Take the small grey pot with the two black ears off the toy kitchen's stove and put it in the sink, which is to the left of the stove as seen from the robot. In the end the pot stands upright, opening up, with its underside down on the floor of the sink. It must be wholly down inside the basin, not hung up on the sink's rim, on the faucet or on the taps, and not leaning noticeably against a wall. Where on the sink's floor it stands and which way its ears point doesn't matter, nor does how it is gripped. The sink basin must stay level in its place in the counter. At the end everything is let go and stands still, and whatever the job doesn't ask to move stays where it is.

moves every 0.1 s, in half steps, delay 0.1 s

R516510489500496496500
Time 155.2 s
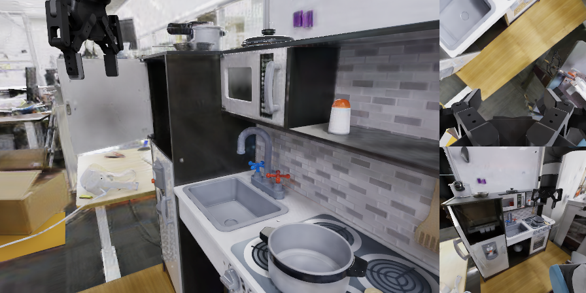C517 R449504367499600502478502402085

R535518479500494492500
R567538458500488486492
R586552445501484482492
R606566431501478478486
R610570429501478476494
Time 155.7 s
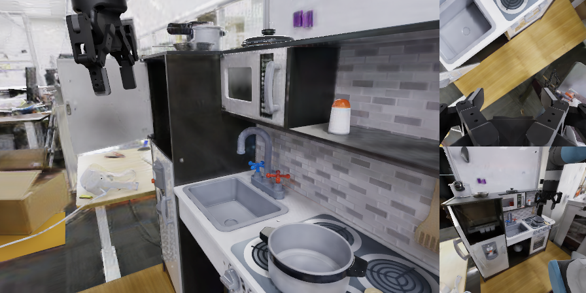C517 R462511359510599503487504401077

R614572428501478476488
R612574428501478476494
R614574430501478476488
R612578430501478476494
R612578432501480478489
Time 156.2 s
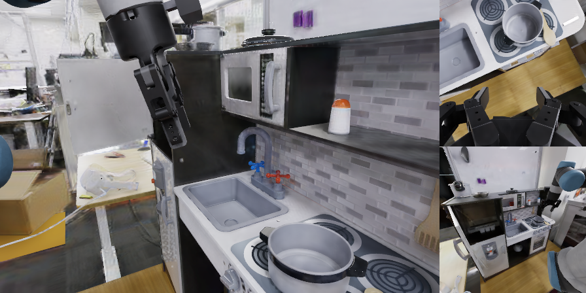C517 R489525343529595506506505400062

R612580434501480478494
R612582438501480478489
R610584437501478478493
R602584445501482480490
R596580453501484482495
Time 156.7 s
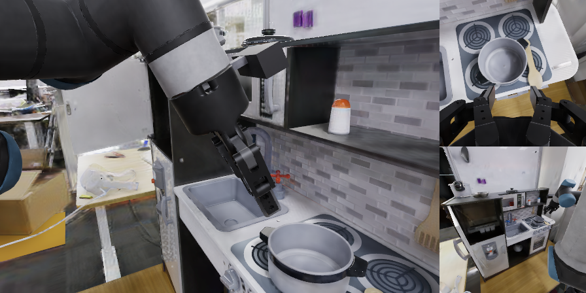C517 R515543328545588512522502403048

R573570472500490488495
R557558484500492494500
R526534495
R510516498
hold
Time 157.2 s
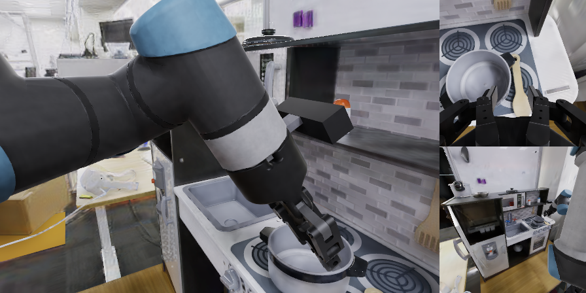C517 R529555322551585516529500404042

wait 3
R504520506500504500500
R512538510500510500500
R523566517500514500500
R531582519500514500500
R532576515500510500500
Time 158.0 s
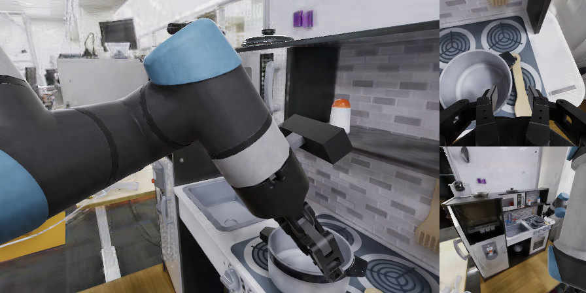C517 R532562324552585513523500403042

R528558511
R520534505500502502487
R516526505500500502487
R510514500500500500460
R506510502500500500469
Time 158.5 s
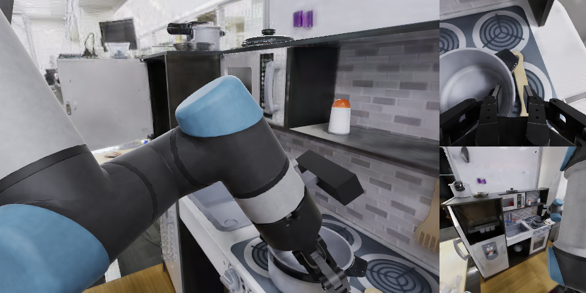C517 R536573326552585511520501402030

R504504500500500500471
R502502500500500500485
R500502500500500500493
R500502500500502500493
R500502500500502500493
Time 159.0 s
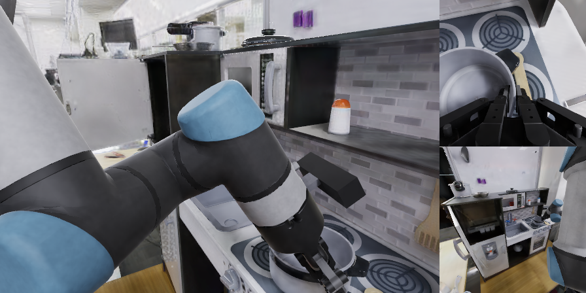C517 R537574326552585511520501402007

hold
hold
hold
R498484504
R496464508
R483452543500496500493
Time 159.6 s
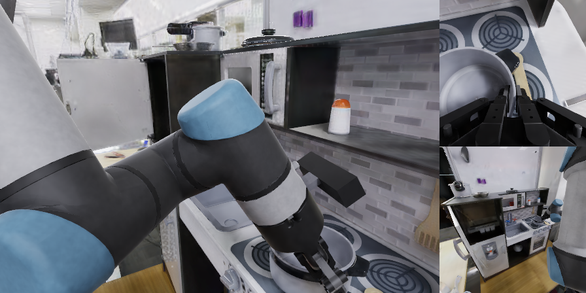C517 R537572327552585511520501402007

R472452577
R458468615500494500493
R452484627500496500493
R450496636500494500493
R450498636500494498493
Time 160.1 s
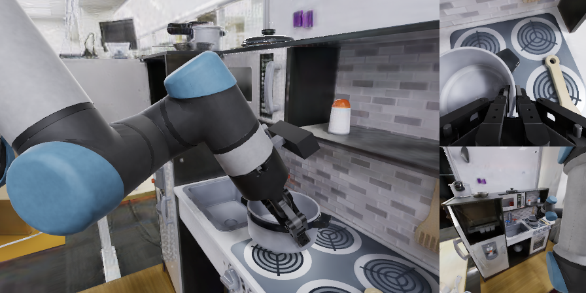C517 R530566344551585513523501403007

R450498636
R450500634500496498493
R448500634
R448502632500496500493
R448506618
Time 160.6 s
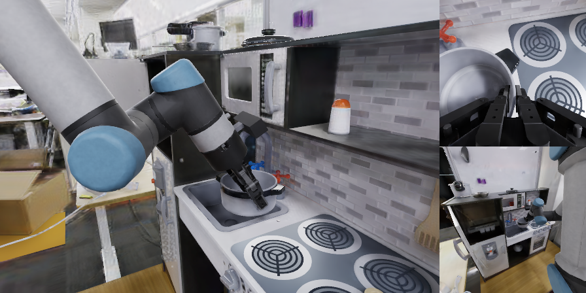C517 R518567378551585515527501404007

R455510605500496500493
R466508577
R472508559
R487502530
R496498514
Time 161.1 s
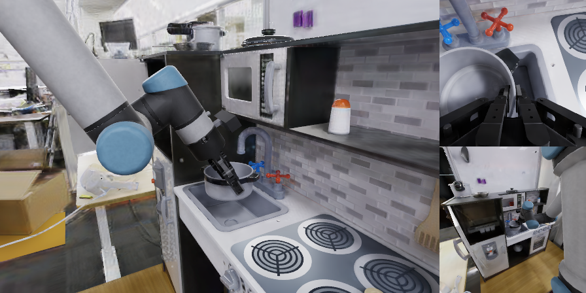C517 R509569397550585516529501404007

R504496500
R502496500
R502496500
R502496500
R502496500
R502496500
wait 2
R502516498
R502534498
R502562496
R500576496
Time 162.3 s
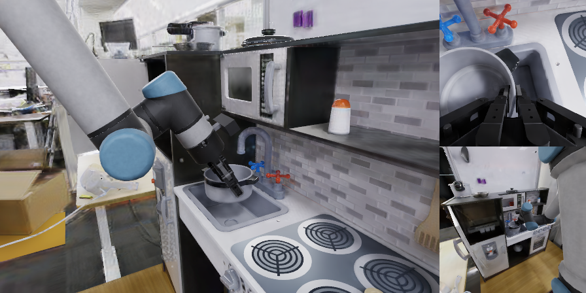C517 R509572398551584516529501404007

R498582496
R496578498
R494560498
R494546498
R496530498
